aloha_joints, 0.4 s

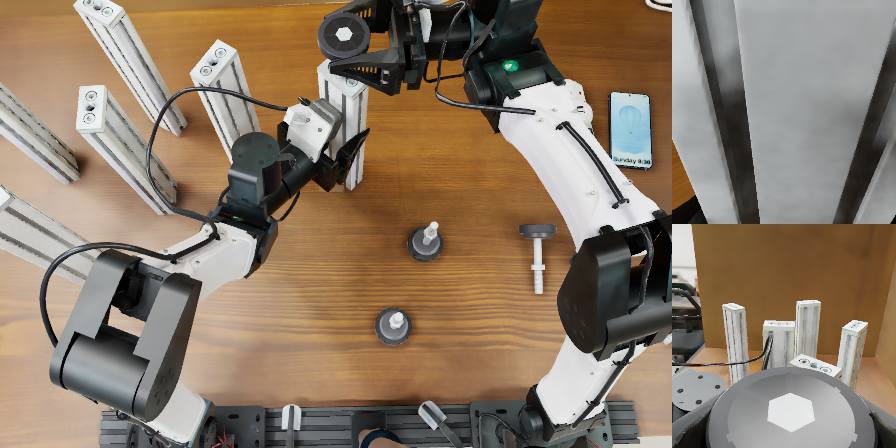R joints 15 111 94 16 -79 -2, 414 32 374, -7 100 0, 100 7 2, 57. L joints -21 100 42 46 22 4, 421 20 179, 72 -67 -19, -68 -73 1, 61. Camera 28 32 911, 31 1 -95, -2 -100 -2
[-0.364, 1.751, 0.729, 0.805, 0.382, 0.074, 0.64, 0.260, 1.932, 1.638, 0.271, -1.382, -0.030, 0.60]

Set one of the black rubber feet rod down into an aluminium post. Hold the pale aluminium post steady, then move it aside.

[-0.364, 1.751, 0.729, 0.805, 0.383, 0.075, 0.47, 0.261, 1.942, 1.578, 0.297, -1.375, -0.022, 0.46]
